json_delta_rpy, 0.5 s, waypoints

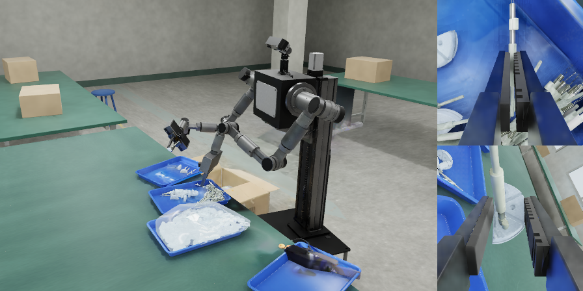R 534 -174 164, 49 85 -19, 54 -13 83, 19. L 427 20 30, 30 -13 -94, -62 -78 -9, 3. Camera 942 1677 864, -32 -88 -34, -94 34 0

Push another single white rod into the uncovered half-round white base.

{"right": {"position": {"x": -2.2, "y": 1.7, "z": -0.6}, "rotation": {"roll": -0.1, "pitch": 0.1, "yaw": 0.4}, "grip": 0.00}, "left": {"position": {"x": 1.6, "y": -4.2, "z": 21.7}, "rotation": {"roll": -0.3, "pitch": 0.0, "yaw": 0.0}, "grip": 0.00}}
